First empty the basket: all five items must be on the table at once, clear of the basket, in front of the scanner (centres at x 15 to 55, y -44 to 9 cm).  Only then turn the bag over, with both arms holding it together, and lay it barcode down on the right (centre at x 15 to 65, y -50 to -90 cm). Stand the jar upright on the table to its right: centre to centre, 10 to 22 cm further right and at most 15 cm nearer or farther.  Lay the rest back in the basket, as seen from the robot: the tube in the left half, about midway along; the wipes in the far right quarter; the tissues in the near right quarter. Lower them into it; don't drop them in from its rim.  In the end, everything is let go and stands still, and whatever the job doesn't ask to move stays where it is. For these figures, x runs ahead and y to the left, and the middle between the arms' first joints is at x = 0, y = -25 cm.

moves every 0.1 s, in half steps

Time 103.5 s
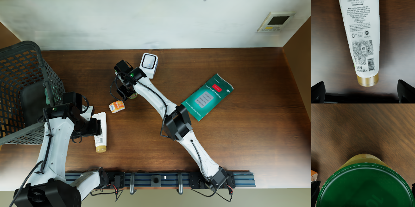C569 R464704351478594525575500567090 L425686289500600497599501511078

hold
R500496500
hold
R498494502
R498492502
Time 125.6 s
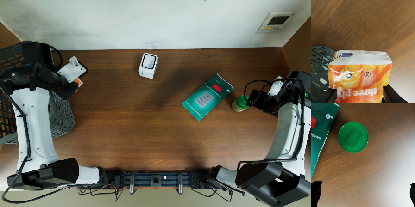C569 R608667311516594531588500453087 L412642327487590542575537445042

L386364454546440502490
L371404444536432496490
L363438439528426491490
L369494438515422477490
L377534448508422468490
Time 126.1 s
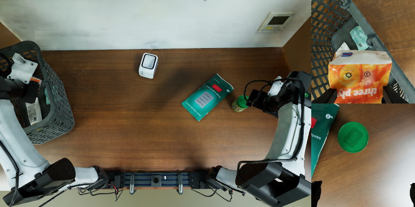C569 R608667311516594531588500453087 L384631317468584544592539491042

L402586465498428454490
L425618476493436446490
L453642484489446442490
L470648491487452445490
L486650499484462453490
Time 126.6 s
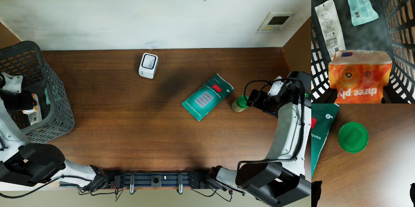C569 R608667311516594531588500453087 L369658313484596523596510524042

L494648500480468459490
L502648500478476467490
L504646500477482473490
L508630498479486481490
L510616498483490489490
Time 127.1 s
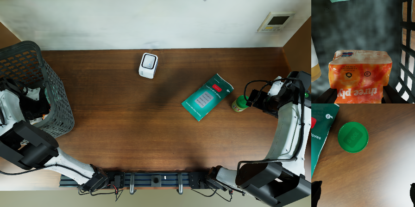C569 R608667311516594531588500453087 L369690314501600506594497534042

L508590496490494494490
L508572494494496498490
L506552492
L506542490
L506526492
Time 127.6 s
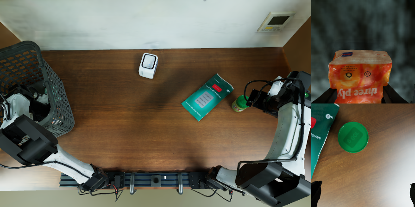C569 R608667311516594531588500453087 L370702314502600504594496535042

L504514492
L504506494
L502504496
L502504496
L502504496
L502502496
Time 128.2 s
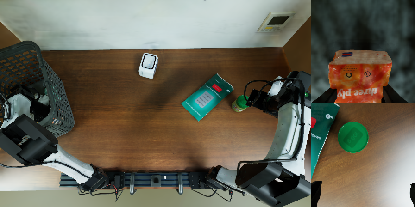C569 R608667311516594531588500453087 L370704313503600503593496536042

L502502496
hold
hold
hold
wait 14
L500496500500500500522
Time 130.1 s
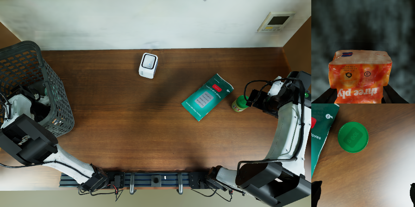C569 R608667311516594531588500453087 L370705313503600502593496537043

L500494500500500500522
L500472500500500500518
L498450500
L490404506506500504500
L479362517512500509500
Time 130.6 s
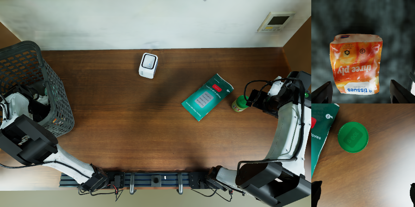C569 R608667311516594531588500453087 L372701311506600498593495537062

L467332528525498519500
L458318534535498526500
L458320536540498532500
L462324536542500532500
L474344533536504532500
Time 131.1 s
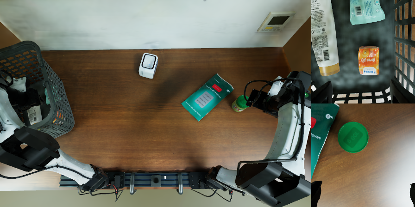C569 R608667311516594531588500453087 L365667318488598518593504537062

L484358533532506532500
L495384528524506531500
L503402526517506529500
L507420522511506525500
L503430516511502523500
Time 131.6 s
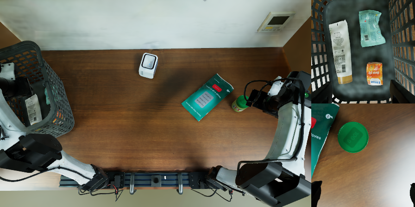C569 R608667311516594531588500453087 L364650325474592530593515535062

L500446508509500518500
L498458502507500512500
L496464500506500510500
L496466500506500508500
L498472500506500508500
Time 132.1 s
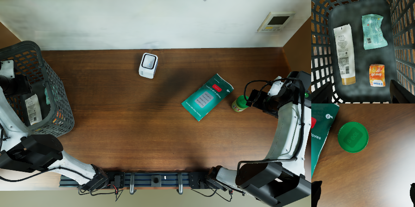C569 R608667311516594531588500453087 L364648325471590531592518534062

L498472500506500506500
L500476500504500506500
L500482500
L502490498
L502496498
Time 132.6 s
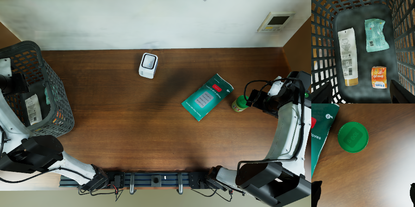C569 R608667311516594531588500453087 L364644325468589533591520535062

hold
hold
hold
hold
hold
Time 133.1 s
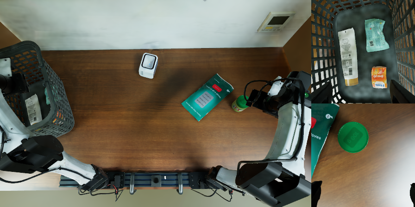C569 R608667311516594531588500453087 L364644325468589533591520535062

hold
hold
hold
hold
hold
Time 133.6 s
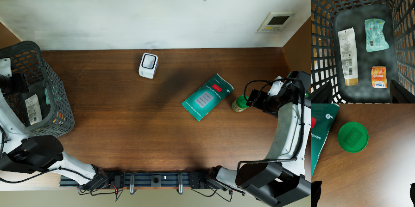C569 R608667311516594531588500453087 L364644325468589533591520535062

hold
hold
hold
hold
hold
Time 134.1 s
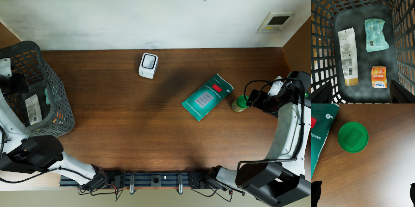C569 R608667311516594531588500453087 L364644325468589533591520535062

done
